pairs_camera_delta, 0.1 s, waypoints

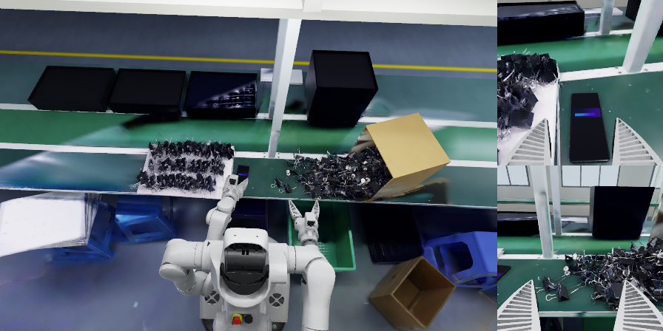R 264 176 1336, 4 -63 78, 100 4 -3, 119. L -58 73 1492, 14 -37 92, 98 17 -8, 89. Camera 1422, 1 -48 -88

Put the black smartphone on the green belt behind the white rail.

L: position x=+8 y=-5 z=+7 rotation rx=-0.3 ry=-0.4 rz=-0.5 grip=+1
